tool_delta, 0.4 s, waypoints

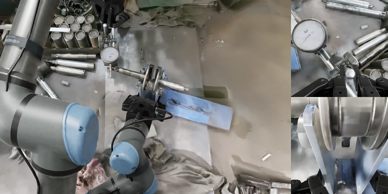R 24 946 313, 24 58 78, 96 -1 -28, 63. L -117 811 494, -25 90 -35, -82 0 58, 14. Camera 1048, 1 95 31, 100 -1 0

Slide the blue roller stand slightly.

R494508492508500495459 L499499502500500500486
